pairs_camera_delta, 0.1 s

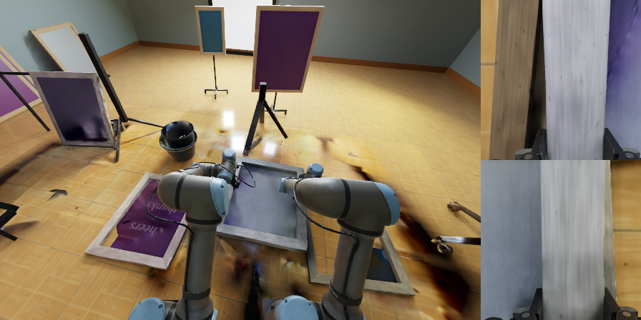R 380 266 1189, -1 70 71, 98 14 -12, 52. L -69 188 1245, -1 70 71, 98 16 -14, 51. Camera 1145, 2 -70 -71

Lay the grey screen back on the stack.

R: position x=-16 y=-4 z=+4 rotation rx=-0.2 ry=+0.0 rz=+0.1 grip=-40 | L: position x=-16 y=-2 z=+7 rotation rx=+0.0 ry=+0.4 rz=+0.4 grip=-41
